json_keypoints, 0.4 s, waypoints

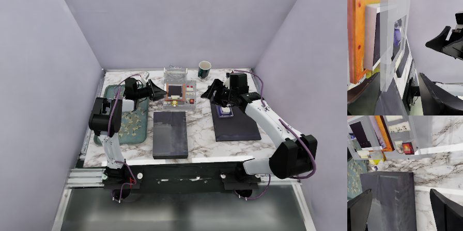R 360 -147 199, 65 43 -63, -4 -80 -60, 77. L 429 93 151, 38 -92 -10, -23 -20 95, 51. Camera -111 45 851, 49 -1 -87, -1 -100 0
{"right": {"points": [282.7, -199.0, 274.8, 362.5, -108.3, 228.4, 358.2, -185.6, 170.6]}, "left": {"points": [383.8, 203.9, 163.6, 420.9, 86.4, 185.0, 437.2, 100.6, 117.7]}}

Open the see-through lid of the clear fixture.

{"right": {"points": [270.6, -229.0, 288.2, 340.0, -120.7, 302.4, 340.5, -152.1, 211.2]}, "left": {"points": [382.5, 192.8, 281.1, 431.6, 78.6, 294.1, 430.5, 91.7, 225.4]}}
